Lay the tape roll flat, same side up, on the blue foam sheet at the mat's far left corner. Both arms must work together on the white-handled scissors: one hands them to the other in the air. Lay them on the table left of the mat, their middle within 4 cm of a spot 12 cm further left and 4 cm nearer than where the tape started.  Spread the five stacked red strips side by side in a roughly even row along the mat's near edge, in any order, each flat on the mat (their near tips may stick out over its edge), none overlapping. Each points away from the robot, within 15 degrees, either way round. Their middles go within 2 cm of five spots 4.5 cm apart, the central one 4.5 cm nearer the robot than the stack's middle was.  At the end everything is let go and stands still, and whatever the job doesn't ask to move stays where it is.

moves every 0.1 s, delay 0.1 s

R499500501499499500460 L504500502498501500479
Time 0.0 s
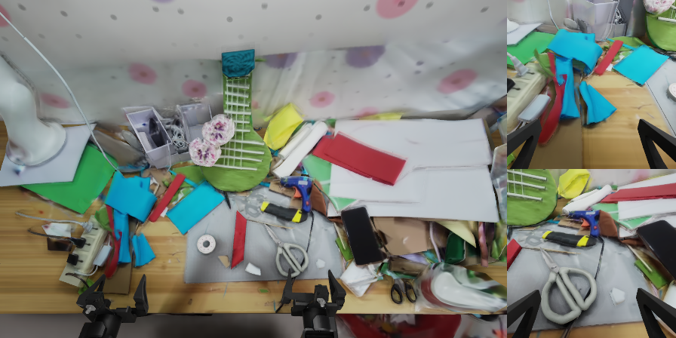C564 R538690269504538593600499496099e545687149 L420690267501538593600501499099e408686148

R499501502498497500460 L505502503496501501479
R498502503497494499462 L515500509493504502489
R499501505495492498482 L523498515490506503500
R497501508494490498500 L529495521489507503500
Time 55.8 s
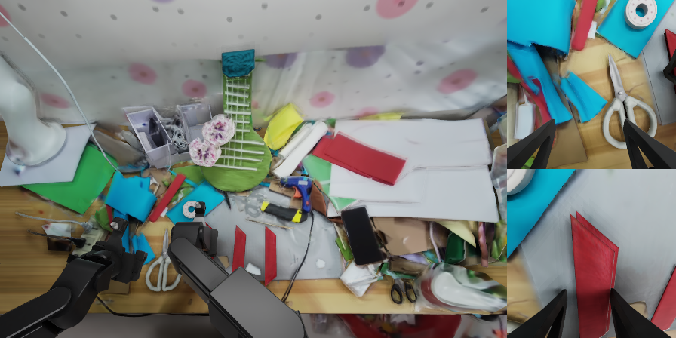C564 R468709287506600500600494499044e512629239 L425687281510591540597500476069e365615219

hold
hold
R501500501500500499481
R501500500500500499481
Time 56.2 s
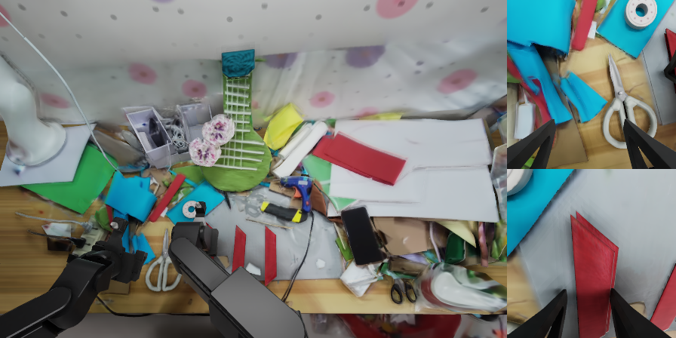C564 R469709287508600500600492498035e512629239 L425687281510591540597500476069e365615219

R498501499499500500490
R497500499499500501494
R497500499500500501494
R498500500500500500494
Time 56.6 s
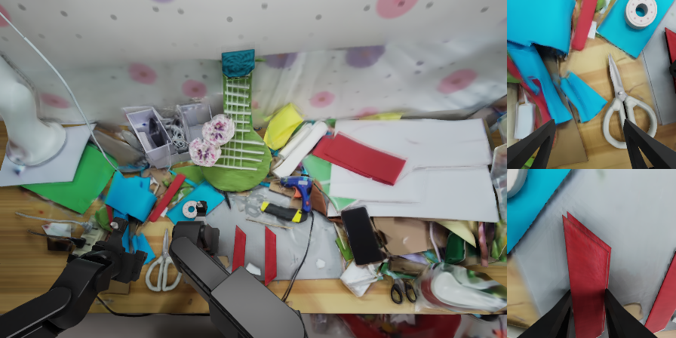C564 R469709288508600500600492499032e512629239 L425687281510591540597500476069e365615219

R497496499500500501504
R497493499
R497491499
R496488500
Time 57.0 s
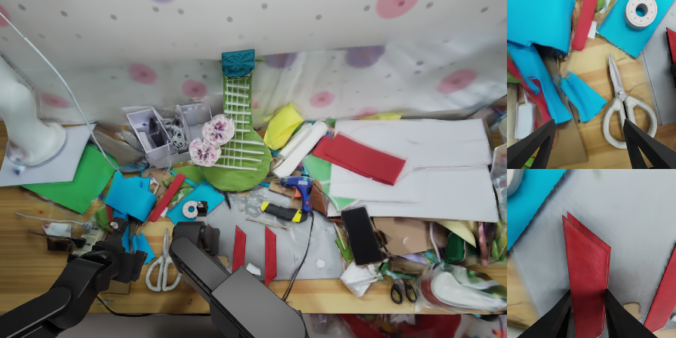C564 R469708287508600499600492497032e513629239 L425687281510591540597500476069e365615219

R497487501
R500487502
R509490499500500501500
R514492498500501501500
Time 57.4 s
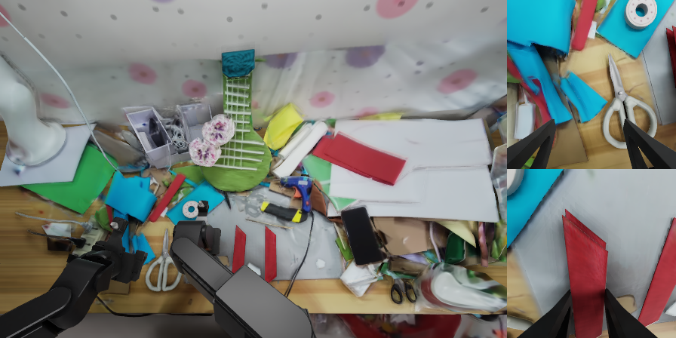C564 R473706287508600499600492496032e517628240 L425687281510591540597500476069e365615219

R511492499
R505494499501500501500
R502495498
R501496497500500502500
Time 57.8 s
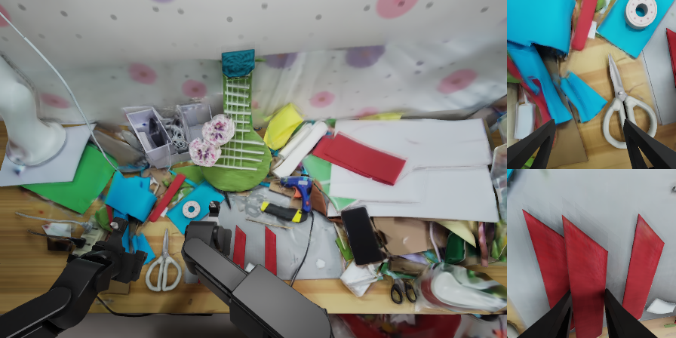C564 R477706286508600499599492494032e523628240 L425687281510591540597500476069e365615219

R504498499
R504499499
R500499497500500501500
R499499497
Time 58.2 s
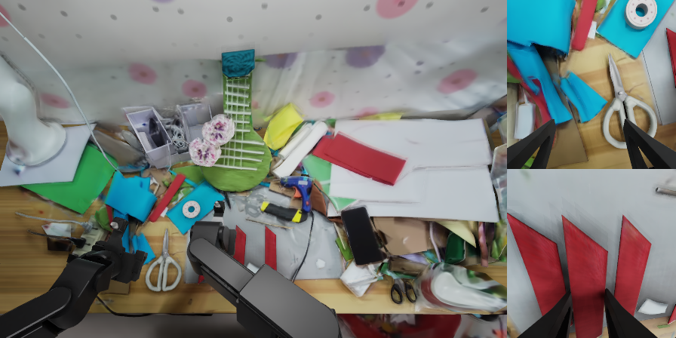C564 R481706286509600500599491492032e525628240 L425687281510591540597500476069e365615219

R499501497
R499500498
R498499498
R495499497
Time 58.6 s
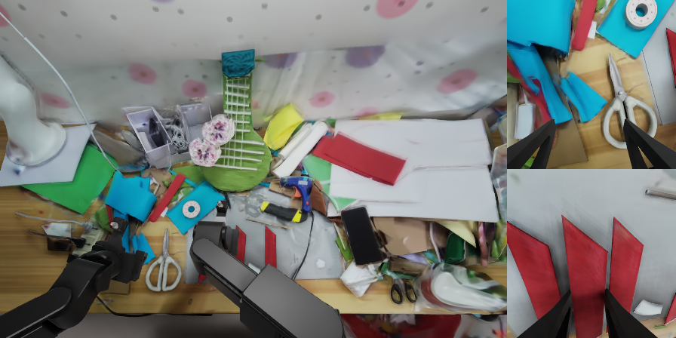C564 R482706287509600500599491492032e527628241 L425687281510591540597500476069e365615219

R494499497
R494499497
R494499497
R495499497
R497500498
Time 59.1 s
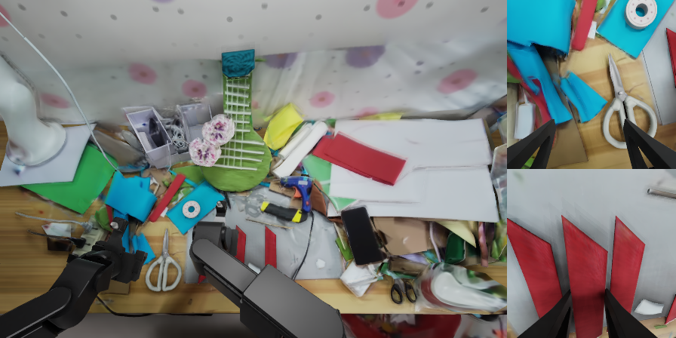C564 R481705286509600500599492493032e527628241 L425687281510591540597500476069e365615219

R498500498
hold
hold
hold
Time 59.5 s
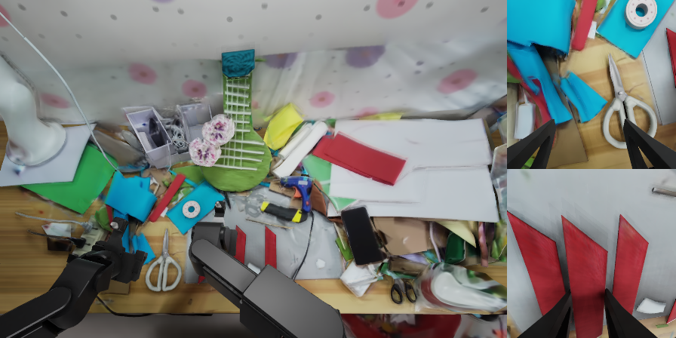C564 R481705286508600500599492493031e527629240 L425687281510591540597500476069e365615219

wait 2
R507501499
R513501498499501500500
R527500498498501500500
R536500498
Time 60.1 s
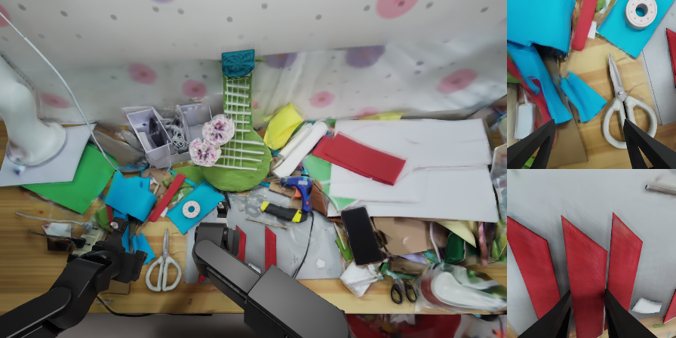C564 R485705285508600499599492493031e532629240 L425687281510591540597500476069e365615219

R530499499
R527499498498500500500
R526498495
R523498497
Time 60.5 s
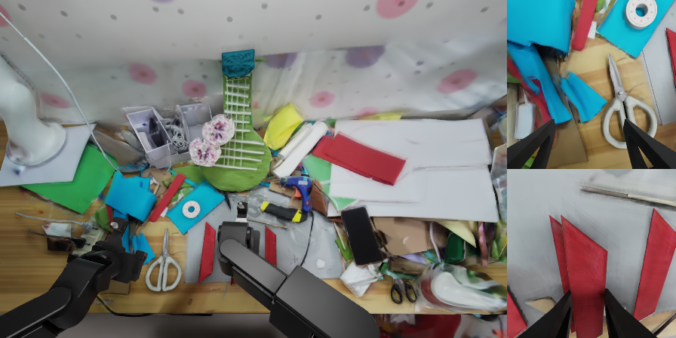C564 R497705284508600497599492493031e542628239 L425687281510591540597500476069e365615219

R522499499499501500500
R514499498
R505504498
R502509499
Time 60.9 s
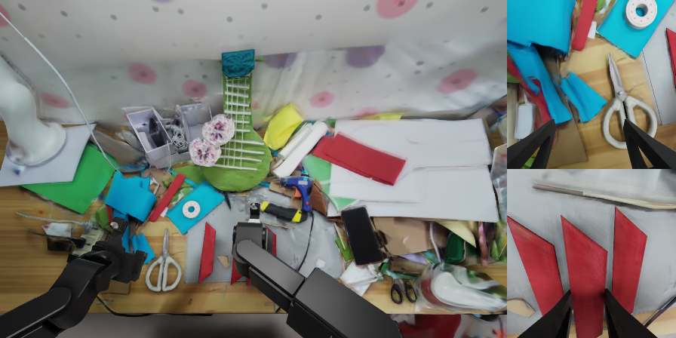C564 R504706284508600497599492493031e548628238 L425687281510591540597500476069e365615219

R501511499e496501501
R502510499e495499501
R503504503500499498514
R501500504500500499509
